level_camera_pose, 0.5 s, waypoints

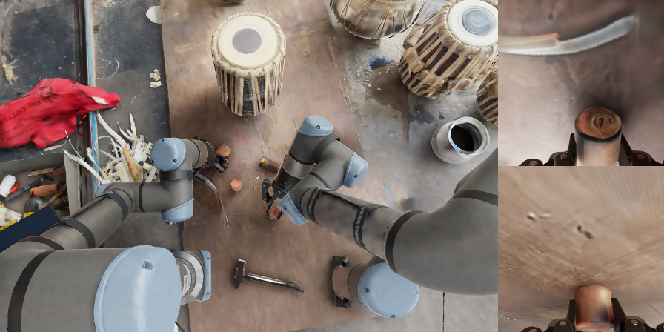R 64 964 114, -30 74 -60, 89 0 -45, 35. L -105 967 297, 29 92 28, -69 0 73, 39. Camera 989, -1 97 26, 100 1 0
R516741278470574440589500455035 L474742324529592528431500573039

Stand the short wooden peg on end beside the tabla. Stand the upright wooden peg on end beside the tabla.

R523728304456576451575500433000 L469731346531594510416523548000
